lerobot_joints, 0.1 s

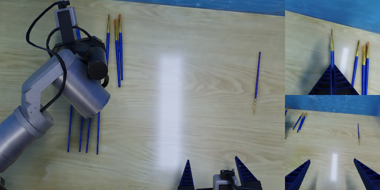R joints 48 -22 14 -143 -7 30 -88, 243 -217 123, 81 13 -57, 17 -98 1, 103. L joints -41 13 -34 -77 -1 79 27, 501 121 51, 54 18 -82, 31 -95 0, 8. Camera 244 -62 971, 15 2 -99, 10 -99 0
{"right_j1.pos": 48.1, "right_j2.pos": -21.9, "right_j3.pos": 13.9, "right_j4.pos": -143.2, "right_j5.pos": -6.6, "right_j6.pos": 30.1, "right_j7.pos": -88.3, "right_grip.pos": 100, "left_j1.pos": -41.3, "left_j2.pos": 12.9, "left_j3.pos": -33.8, "left_j4.pos": -77.1, "left_j5.pos": -1.5, "left_j6.pos": 79.0, "left_j7.pos": 26.9, "left_grip.pos": 7}

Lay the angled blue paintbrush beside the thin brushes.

{"right_j1.pos": 48.1, "right_j2.pos": -21.9, "right_j3.pos": 13.9, "right_j4.pos": -143.2, "right_j5.pos": -6.6, "right_j6.pos": 30.1, "right_j7.pos": -88.3, "right_grip.pos": 100, "left_j1.pos": -29.4, "left_j2.pos": 21.1, "left_j3.pos": -38.4, "left_j4.pos": -99.5, "left_j5.pos": -0.7, "left_j6.pos": 84.1, "left_j7.pos": 28.8, "left_grip.pos": 0}
